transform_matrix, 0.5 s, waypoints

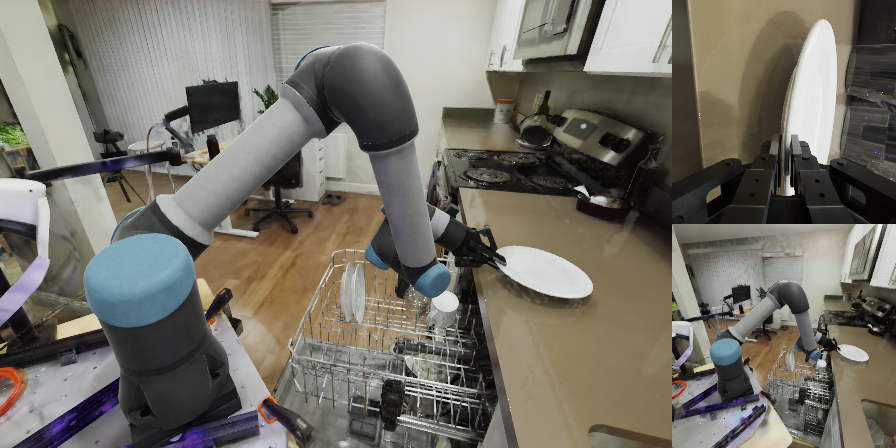R 690 -130 40, 54 -72 -44, 28 -34 90, 6. Camera 8 -405 454, 53 72 -45, 81 -59 0
matrix: 0.790 0.281 0.544 0.690 0.613 -0.336 -0.715 -0.130 -0.018 0.899 -0.438 0.040; gripper: 0.006

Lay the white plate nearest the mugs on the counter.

matrix: 0.790 0.279 0.546 0.692 0.613 -0.336 -0.715 -0.132 -0.016 0.900 -0.437 0.024; gripper: 0.000
